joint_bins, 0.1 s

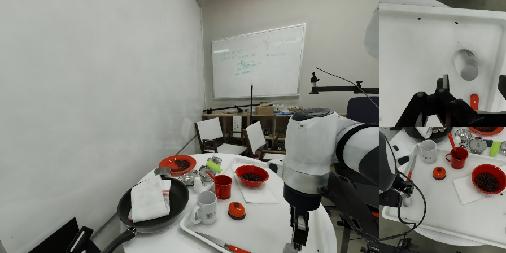R joints -3 9 21 -156 -14 164 29, 369 143 118, 0 -1 -100, -5 100 -1, 66. Camera 406 559 528, 55 -80 -25, -83 -55 -7

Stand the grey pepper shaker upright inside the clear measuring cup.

128 128 128 128 128 128 128 191
